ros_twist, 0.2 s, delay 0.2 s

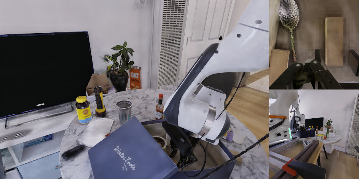R 451 157 33, 17 21 -96, 91 -41 7, 46. Camera 254 579 577, 65 -62 -43, -69 -72 0

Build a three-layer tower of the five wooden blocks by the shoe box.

twist: {linear: {x: -0.001, y: -0.001, z: -0.009}, angular: {x: 0.00, y: 0.00, z: 0.00}}
gripper: {position: 0.046}
